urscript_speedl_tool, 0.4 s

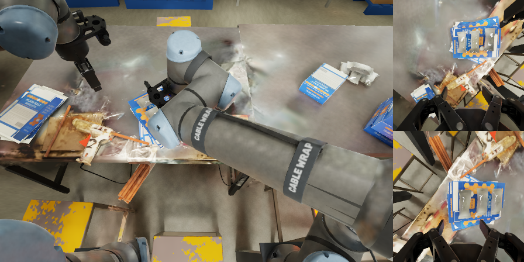R -59 569 422, -11 98 15, -57 -19 80, 88. L -322 443 446, -7 99 10, 58 12 -80, 87. Camera 744, 1 86 51, 100 -1 0

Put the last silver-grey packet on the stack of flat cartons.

speedl(in_tool([-0.007, -0.005, -0.018, 0.00, 0.00, 0.00]), a=5) # right
rq_move(0) # right
speedl(in_tool([0.000, 0.000, 0.000, 0.00, 0.00, 0.00]), a=5) # left
rq_move(1) # left
